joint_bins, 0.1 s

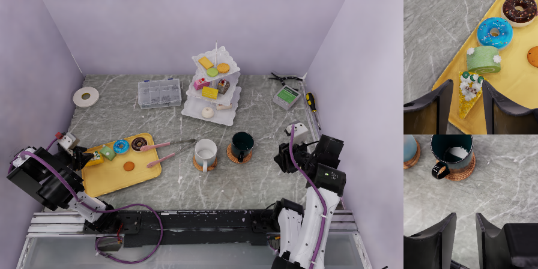R joints -23 36 48 -61 -38 -35, 180 -286 196, 72 36 -59, 45 -89 0, 27. L joints 56 91 49 -54 67 99, 251 421 90, 74 -55 -38, -61 -79 -5, 37. Camera -183 4 944, 52 -3 -86, -1 -100 2

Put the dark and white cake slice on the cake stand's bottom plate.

128 128 128 128 128 128 79 128 128 128 129 128 127 106
